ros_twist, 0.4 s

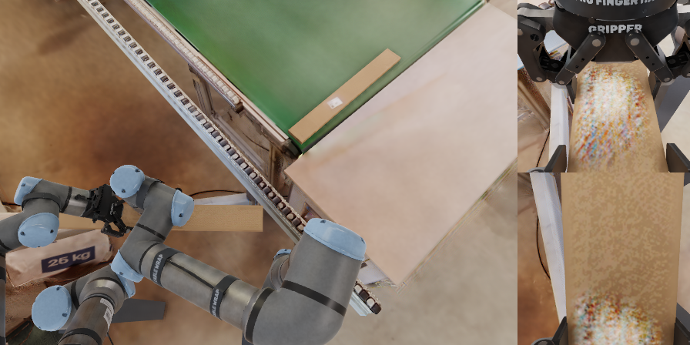R 283 49 622, 0 1 -100, -100 -5 0, 82. L 280 116 634, 3 -70 -71, -100 -4 0, 87. Camera 21 -275 1606, 41 2 -91, 6 -100 0

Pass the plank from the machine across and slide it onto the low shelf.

right_twist: {linear: {x: 0.000, y: 0.000, z: 0.000}, angular: {x: 0.00, y: 0.00, z: 0.00}}
right_gripper: {position: 0.042}
left_twist: {linear: {x: 0.001, y: -0.007, z: -0.014}, angular: {x: 0.00, y: -0.01, z: 0.00}}
left_gripper: {position: 0.048}
